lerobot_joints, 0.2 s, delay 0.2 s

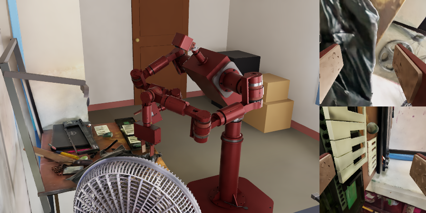R joints 12 91 -29 -117 -4 126 29, 566 -229 89, 93 -10 -35, 35 -4 94, 74. L joints -32 79 -14 -70 -78 100 99, 687 251 116, -1 0 -100, -41 91 1, 48. Base. Head 0 63. Camera 1195 1594 876, -37 -86 -34, -92 39 0
{"right_j1.pos": 12.0, "right_j2.pos": 91.2, "right_j3.pos": -28.6, "right_j4.pos": -116.6, "right_j5.pos": -3.8, "right_j6.pos": 126.1, "right_j7.pos": 29.4, "right_grip.pos": 100, "left_j1.pos": -32.2, "left_j2.pos": 78.7, "left_j3.pos": -14.3, "left_j4.pos": -70.2, "left_j5.pos": -78.4, "left_j6.pos": 99.6, "left_j7.pos": 98.6, "left_grip.pos": 65, "forward.pos": 0.0, "left.pos": 0.0, "turn_left.pos": 0.0, "pan.pos": 0.0, "tilt.pos": 62.9}

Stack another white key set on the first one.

{"right_j1.pos": 11.7, "right_j2.pos": 91.6, "right_j3.pos": -29.0, "right_j4.pos": -115.9, "right_j5.pos": -3.8, "right_j6.pos": 126.1, "right_j7.pos": 29.6, "right_grip.pos": 99, "left_j1.pos": -32.2, "left_j2.pos": 78.7, "left_j3.pos": -14.3, "left_j4.pos": -70.2, "left_j5.pos": -78.4, "left_j6.pos": 99.6, "left_j7.pos": 98.6, "left_grip.pos": 65, "forward.pos": 0.0, "left.pos": 0.0, "turn_left.pos": 0.0, "pan.pos": 0.0, "tilt.pos": 63.0}
